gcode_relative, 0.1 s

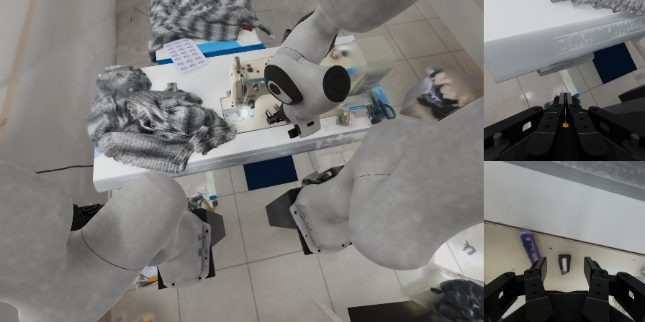R 329 -172 62, 37 9 -93, -25 97 -1, 46. L 141 470 -11, 44 -39 -81, -42 -88 20, 1. Camera -6 34 660, 31 -6 -95, -20 -98 0

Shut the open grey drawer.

M2
